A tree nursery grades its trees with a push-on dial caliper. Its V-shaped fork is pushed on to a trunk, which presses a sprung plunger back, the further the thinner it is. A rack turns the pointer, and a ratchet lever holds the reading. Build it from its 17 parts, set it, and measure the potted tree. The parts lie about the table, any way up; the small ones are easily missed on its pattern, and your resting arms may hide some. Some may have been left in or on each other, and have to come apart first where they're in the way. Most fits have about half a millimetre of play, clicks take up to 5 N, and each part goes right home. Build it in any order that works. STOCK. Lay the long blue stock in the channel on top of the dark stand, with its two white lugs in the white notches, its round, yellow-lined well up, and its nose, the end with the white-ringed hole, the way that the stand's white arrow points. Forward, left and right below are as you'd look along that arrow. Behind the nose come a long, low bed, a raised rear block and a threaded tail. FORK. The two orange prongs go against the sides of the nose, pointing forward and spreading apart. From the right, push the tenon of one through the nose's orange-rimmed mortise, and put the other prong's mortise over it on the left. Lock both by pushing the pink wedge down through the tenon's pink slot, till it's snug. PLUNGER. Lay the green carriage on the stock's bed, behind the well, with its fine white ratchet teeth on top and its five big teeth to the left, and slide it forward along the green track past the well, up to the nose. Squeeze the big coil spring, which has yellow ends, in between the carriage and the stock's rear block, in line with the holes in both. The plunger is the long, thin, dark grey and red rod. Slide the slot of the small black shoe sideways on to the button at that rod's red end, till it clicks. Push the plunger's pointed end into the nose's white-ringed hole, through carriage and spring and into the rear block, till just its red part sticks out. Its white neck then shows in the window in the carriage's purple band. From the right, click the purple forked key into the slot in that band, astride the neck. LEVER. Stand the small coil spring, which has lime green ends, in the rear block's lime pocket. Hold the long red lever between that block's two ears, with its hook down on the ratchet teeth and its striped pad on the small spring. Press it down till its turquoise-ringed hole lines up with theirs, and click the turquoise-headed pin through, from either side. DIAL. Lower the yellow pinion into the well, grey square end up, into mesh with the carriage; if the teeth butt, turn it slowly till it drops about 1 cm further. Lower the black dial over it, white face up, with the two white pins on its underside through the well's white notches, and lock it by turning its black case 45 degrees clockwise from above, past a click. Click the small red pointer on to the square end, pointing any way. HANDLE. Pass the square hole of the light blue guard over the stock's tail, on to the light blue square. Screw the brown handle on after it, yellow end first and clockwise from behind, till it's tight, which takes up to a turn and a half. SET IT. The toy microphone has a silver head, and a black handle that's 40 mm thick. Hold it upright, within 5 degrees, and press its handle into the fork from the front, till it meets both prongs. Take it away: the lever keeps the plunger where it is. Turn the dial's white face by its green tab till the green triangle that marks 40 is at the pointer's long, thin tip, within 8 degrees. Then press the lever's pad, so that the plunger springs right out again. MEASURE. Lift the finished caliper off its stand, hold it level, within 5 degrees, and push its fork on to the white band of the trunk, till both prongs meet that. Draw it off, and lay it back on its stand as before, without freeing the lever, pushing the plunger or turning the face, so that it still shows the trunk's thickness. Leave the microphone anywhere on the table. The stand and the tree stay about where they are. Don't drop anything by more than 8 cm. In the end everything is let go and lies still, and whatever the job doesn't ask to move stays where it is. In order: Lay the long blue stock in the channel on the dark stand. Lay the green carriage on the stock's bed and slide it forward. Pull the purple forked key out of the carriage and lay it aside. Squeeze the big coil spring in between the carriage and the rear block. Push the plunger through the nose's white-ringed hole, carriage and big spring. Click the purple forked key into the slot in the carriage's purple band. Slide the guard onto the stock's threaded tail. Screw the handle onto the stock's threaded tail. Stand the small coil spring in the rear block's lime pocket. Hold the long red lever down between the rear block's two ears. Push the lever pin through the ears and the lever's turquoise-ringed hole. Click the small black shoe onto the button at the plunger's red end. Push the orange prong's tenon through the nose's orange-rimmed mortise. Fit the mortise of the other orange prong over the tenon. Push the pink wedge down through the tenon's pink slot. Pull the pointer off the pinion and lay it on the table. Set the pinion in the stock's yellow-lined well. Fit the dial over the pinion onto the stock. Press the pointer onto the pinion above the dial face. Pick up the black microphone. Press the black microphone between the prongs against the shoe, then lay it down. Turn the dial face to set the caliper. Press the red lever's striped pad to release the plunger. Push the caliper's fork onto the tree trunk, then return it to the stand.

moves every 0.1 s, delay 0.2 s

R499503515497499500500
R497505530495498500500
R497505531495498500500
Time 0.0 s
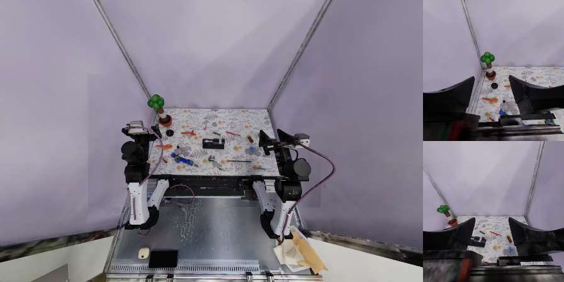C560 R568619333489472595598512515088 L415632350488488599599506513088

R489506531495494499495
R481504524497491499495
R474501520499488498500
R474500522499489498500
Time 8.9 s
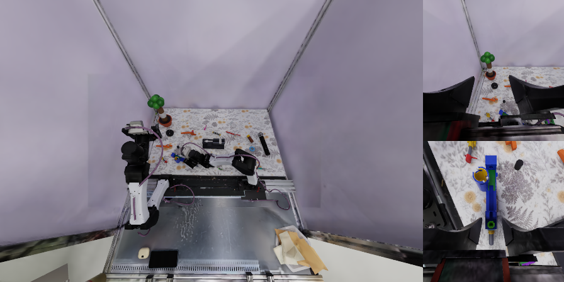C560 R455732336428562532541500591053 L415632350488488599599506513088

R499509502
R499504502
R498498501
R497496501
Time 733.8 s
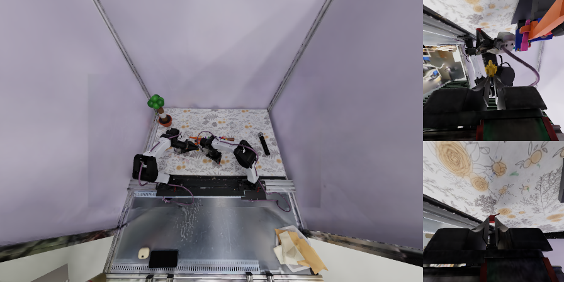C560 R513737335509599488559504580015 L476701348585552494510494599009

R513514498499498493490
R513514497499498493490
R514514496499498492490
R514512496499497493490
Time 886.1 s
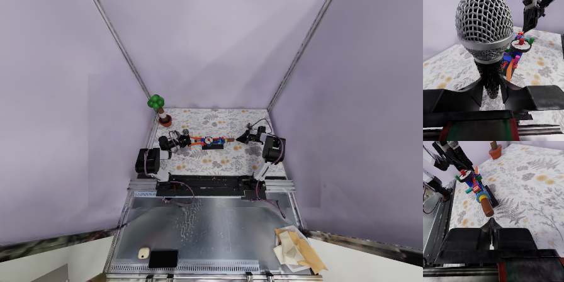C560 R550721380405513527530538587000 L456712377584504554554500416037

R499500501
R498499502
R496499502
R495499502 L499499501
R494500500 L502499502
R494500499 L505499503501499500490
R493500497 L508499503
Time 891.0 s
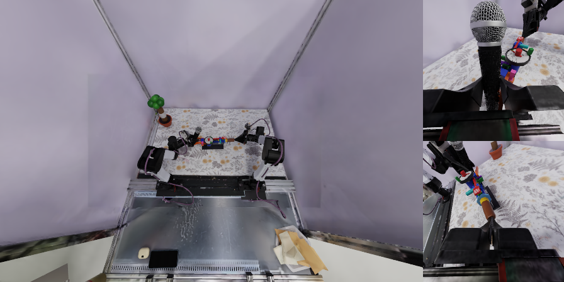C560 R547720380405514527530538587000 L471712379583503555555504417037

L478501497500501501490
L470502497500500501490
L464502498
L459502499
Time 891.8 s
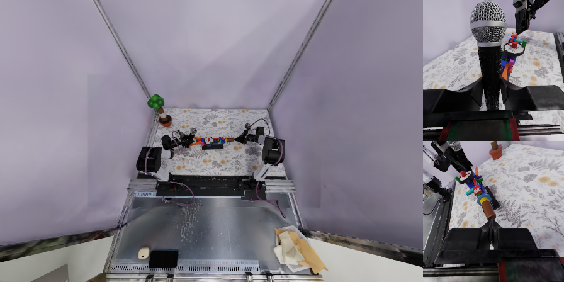C560 R547720380405514527530538587000 L461712376588502547547502412037

L470504512502497501490
L480506519502500500490
L486506520
L489505519502497501490
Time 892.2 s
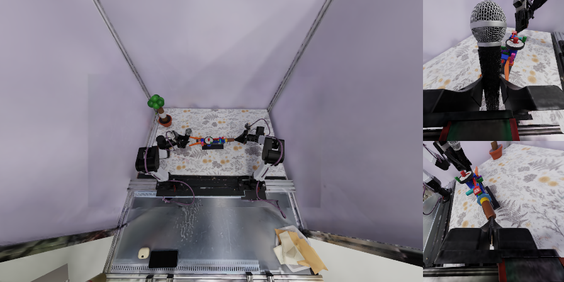C560 R547720380405514527530538587000 L454712376589502545545500411037

L490501517503496501490
L491502519504495501490
L491505520502495501490
L491506518502494501490
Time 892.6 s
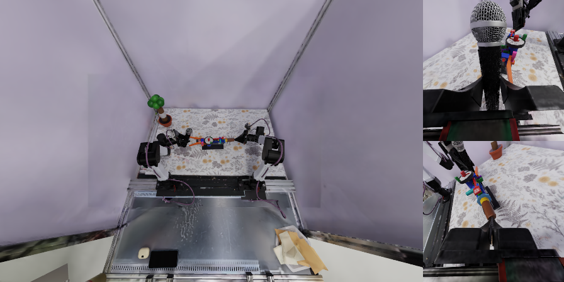C560 R547720380405514527530538587000 L454714378592502539539499408037

L490503518502494501490
L490503519502494501490
L490504518502494501490
L490504516501493501490
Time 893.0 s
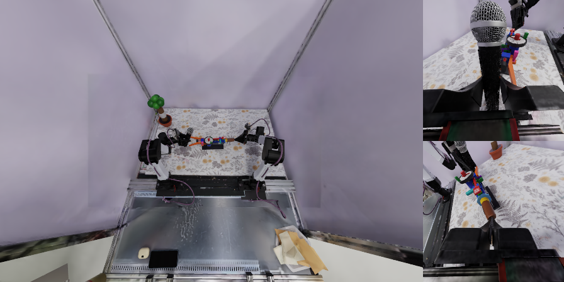C560 R547720380405514527530538587000 L456716380593502536536498407037

L490504515501492501490
L489504514501491501490
L489504514501491501490
L489504514501491501490
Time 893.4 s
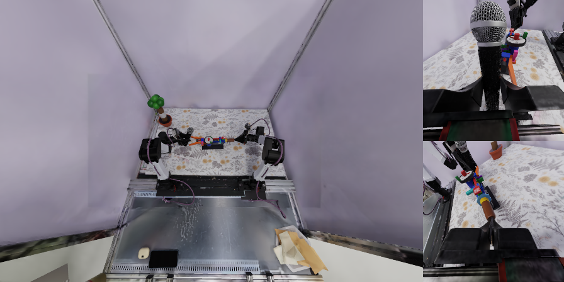C560 R547720380405514527530538587000 L456716381594501534534499406037

L489504514500491501490
L489504514500491501490
L489504514500491501490
L489504514500491501490
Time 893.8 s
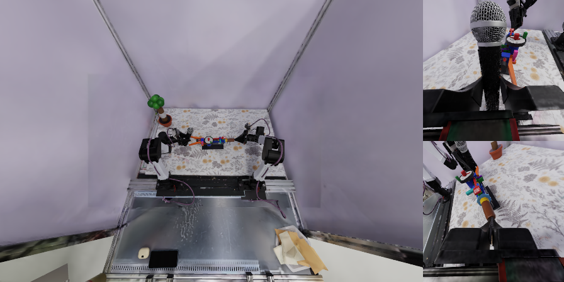C560 R547720380405514527530538587000 L456716381594501534534499406037

L489504514500491501490
L489504514500491501490
L489504514500491501490
L489504514500491501490
L485504512500491501490
L481504509501492501490
L477504507501492501490
L473505506501492501490
L470505505501491501490
L469505506501490501490
L473505505501490501490
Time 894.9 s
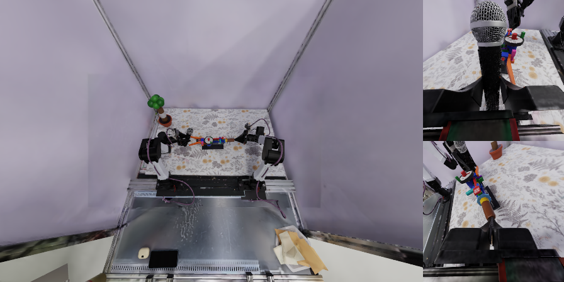C560 R547720380405514527530538587000 L455716380595501532532499405037

L475506505501490501490
L476506505500490501490
L474506505500489501490
L474506505500489501490
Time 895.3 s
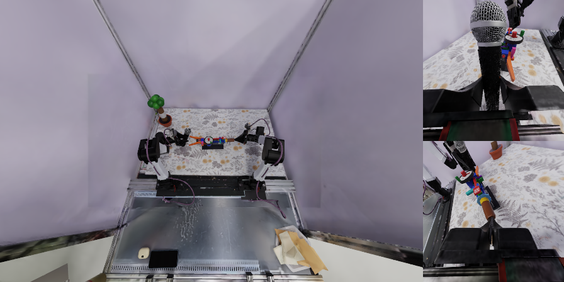C560 R547720380405514527530538587000 L451716379595501532532499405037

L476506505501489501490
L480506505501489501490
L482506506501490501490
L483506506501490501490
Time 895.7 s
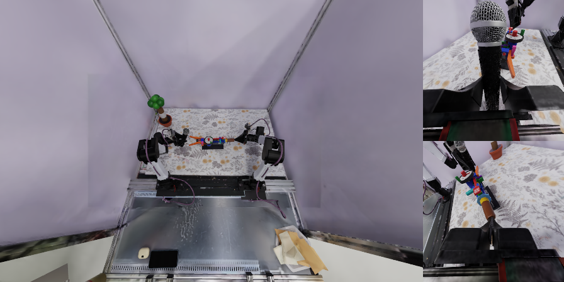C560 R547720380405514527530538587000 L448716379594501533533499406037

L483505507501489501490
L483505508501489501490
L485504508501490501490
L491502507502493501490
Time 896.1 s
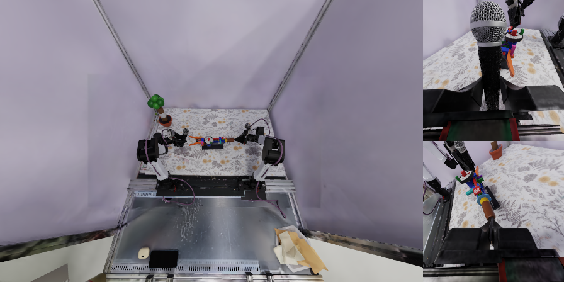C560 R547720380405514527530538587000 L447717378594501534534498406037

L495501505501496501490
L498501502
hold
hold
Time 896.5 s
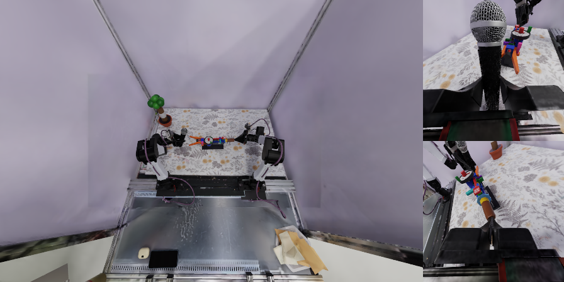C560 R547720380405514527530538587000 L444718380591501541541500409037

hold
L501498499
L501498499
L501498499
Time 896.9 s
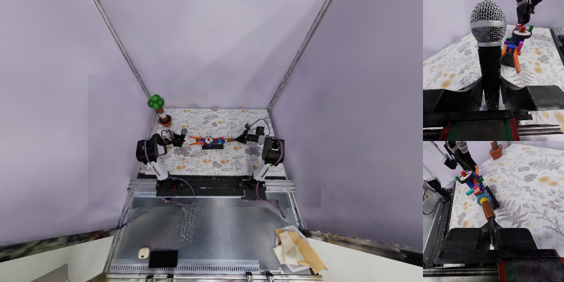C560 R547720380405514527530538587000 L444718381591502541541500409037

L500497499
L500497500
L500498500
hold
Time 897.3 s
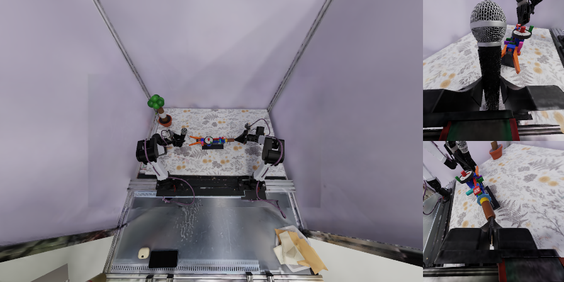C560 R547720380405514527530538587000 L444718380591502541542499409037

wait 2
L501502500
L501503500501500500490
L502507500
L502512499500500500490
L502515498497500499490
L501516497494500498490
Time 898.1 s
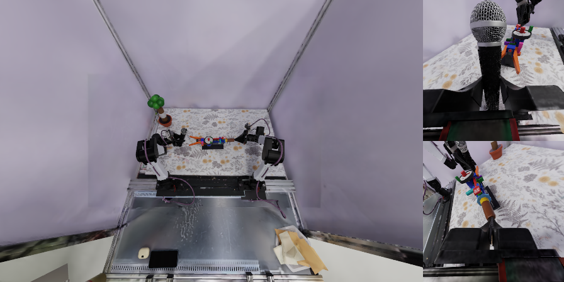C560 R547720380405514527530538587000 L444717381591501541541502409037

L502515496494500498490
L502514496493500498490
L501514494493500498490
L498513493493500498490
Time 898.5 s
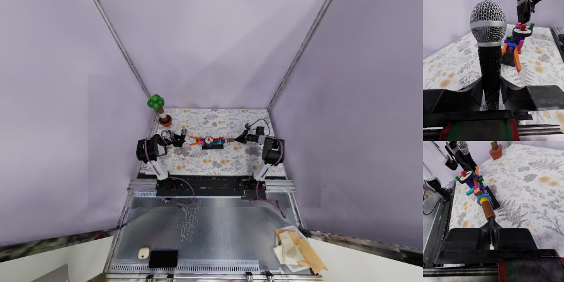C560 R547720380405514527530538587000 L444720381591502541541500409037

L496513492493500498490
L494512491493500498490
L493512491493500498490
L492512491493500498490
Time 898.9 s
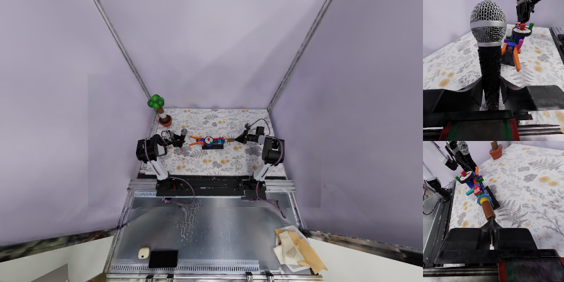C560 R547720380405514527530538587000 L443720380591501541541499409037

L492513491493499498490
L492513490493499498490
L493514490492499498490
L492515490492499497490
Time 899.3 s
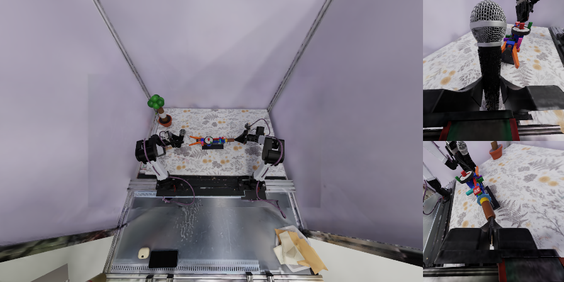C560 R547720380405514527530538587000 L441720379591501541541500409037

L493517490491499497490
L493519490491498497490
L495519491491498498490
L494519493490497498490
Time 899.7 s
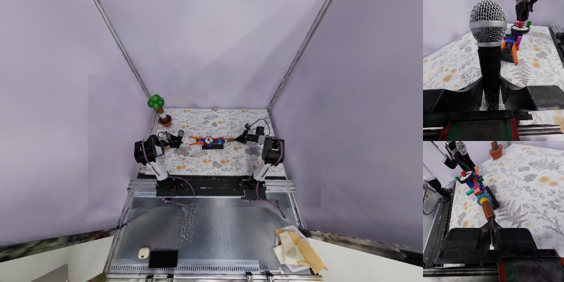C560 R547720380405514527530538587000 L438720378591501541541501409037

L493519494489496498490
L492519495489495498490
L493518496489495498490
L494517498490495499490
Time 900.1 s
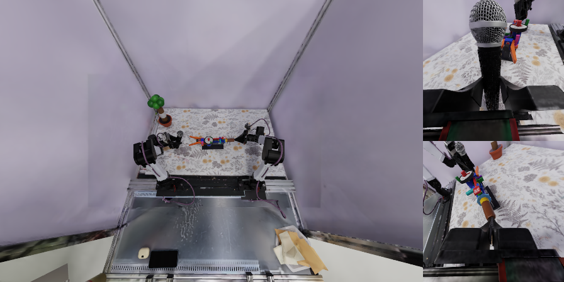C560 R547720380405514527530538587000 L437720377591501540540503409037

L494515500491496499490
L495515501491496499490
L495515500491496499490
L496516500491495499490
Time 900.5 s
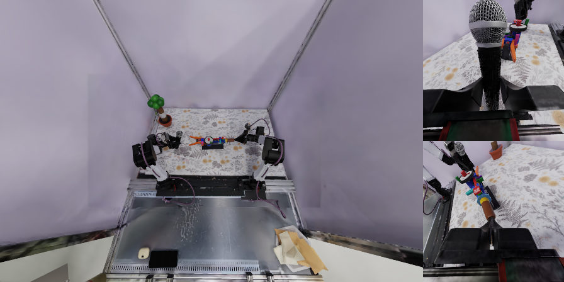C560 R547720380405514527530538587000 L436720376591501541541503409037

L496515500492495499490
L496515500491495499490
L497516500491495499490
L497515500492496499490
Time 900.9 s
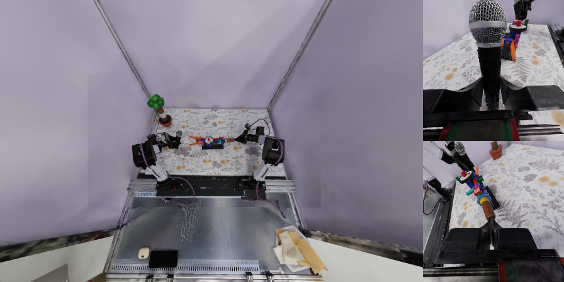C560 R547720380405514527530538587000 L435720376591501541541502409037

L498515500492496499490
L498515500492496500490
L498514500493496500490
L498514500492496500490
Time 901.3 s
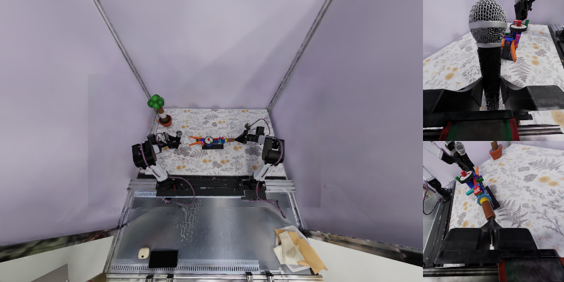C560 R547720380405514527530538587000 L435720376591501541541502409037

L498515499493496500490
L498514500493496500490
L498514499493496500490
L498515500493496500490
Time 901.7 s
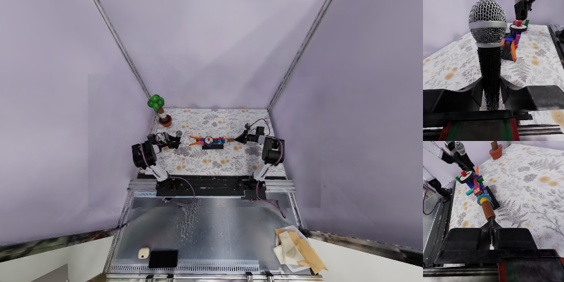C560 R547720380405514527530538587000 L435720376591501541541502409037

L498515500493496500490
L498514500493496500490
L499508500495497500490
L500502501497498500490
L498493507500497501490
L496484513504496503490
L498484520503491502490
L501484525505488501490
L506489526504488499490
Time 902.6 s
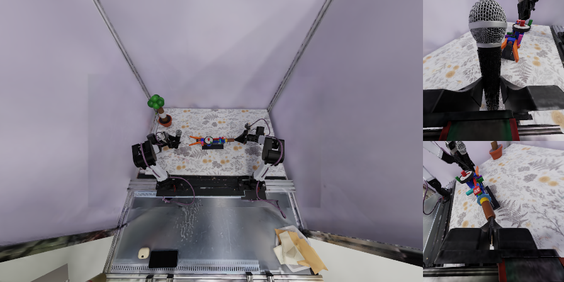C560 R547720380405514527530538587000 L434720378589504545545499411037

L510492527504488499490
L510492521505492500490
L510491519505492500490
L509491518505493501490
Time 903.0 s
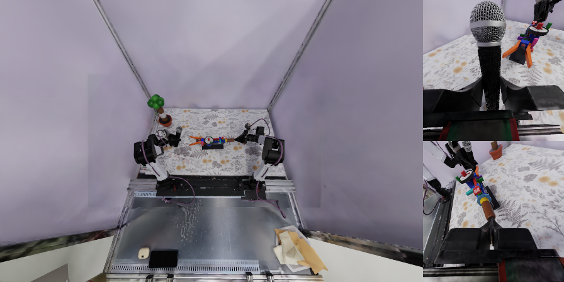C560 R547720380405514527530538587000 L434720385583505556556496417037

L510491516506495501490
L512492513506498501490
L512492510506500501490
L512491507506501501490
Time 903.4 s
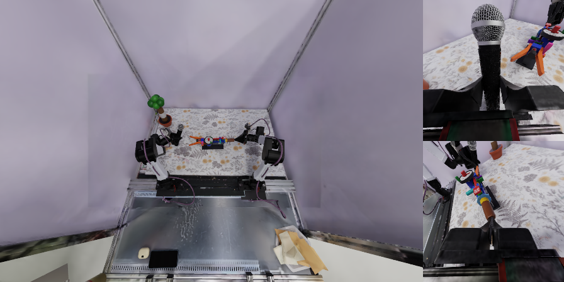C560 R547720380405514527530538587000 L435721390577506564564495423037

L511493505506502501490
L511494503505504501490
L510497501505504501490
L509499500504504501490
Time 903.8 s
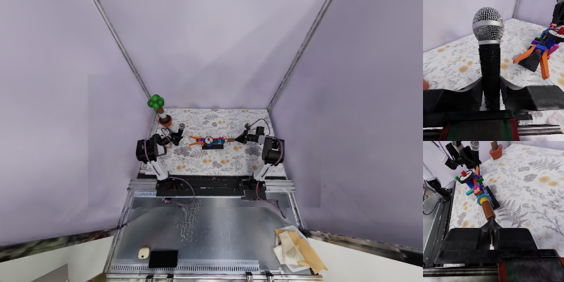C560 R547720380405514527530538587000 L436722391575506566566494425037

L509500500503504500490
L509500499502504500490
L508499499502504500490
L508499499502504500490
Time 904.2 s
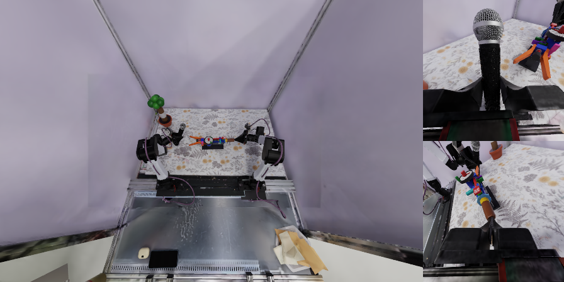C560 R547720380405514527530538587000 L436722392575505566566495425037

L508499499502504500490
L508499499502504500490
L507499499502504500490
L505498499501503500490
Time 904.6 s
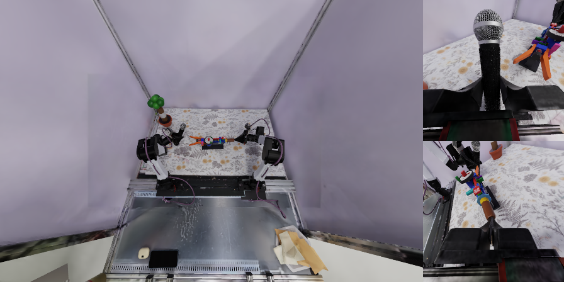C560 R547720380405514527530538587000 L437722392575505566566496425037

L504498499
L503498499
L503498499
L503498499
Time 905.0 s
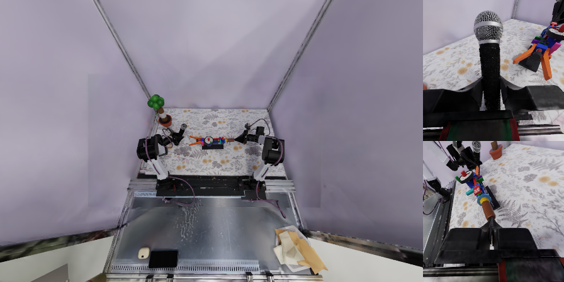C560 R547720380405514527530538587000 L437723392576505565565496424037

L502497499
L501497500
L500497501
L500497501
L499496501
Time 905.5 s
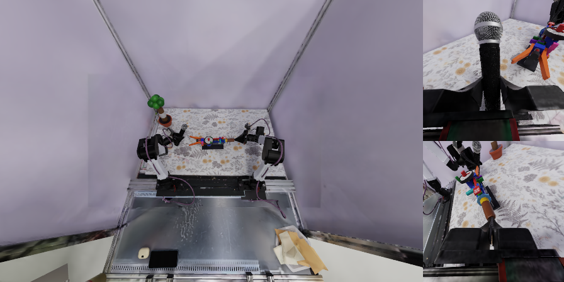C560 R547720380405514527530538587000 L438723391577505564564495423037

L499497501
L499499501500500501507
L499501500499499500500
L499502499
L498503498498499500500
L497503497
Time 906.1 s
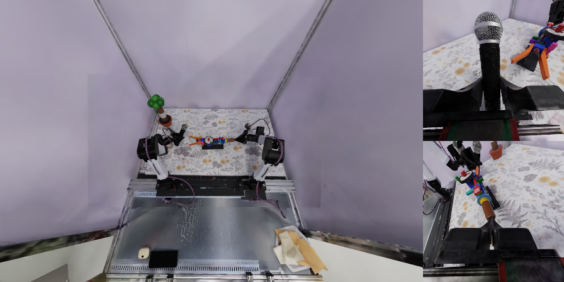C560 R547720380405514527530538587000 L438723391577505563563495423037

L496503496
L494502494
L493501494
L491500493
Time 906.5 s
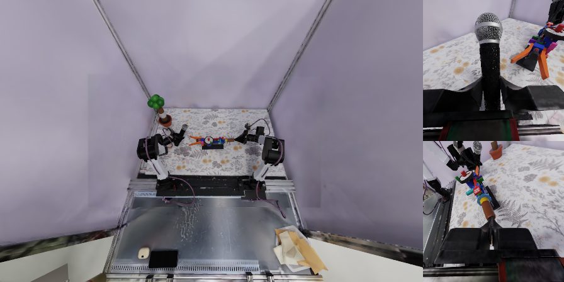C560 R547720380405514527530538587000 L438724391578506563563493423037

L490499492
L490499492
L490498491
L491497491
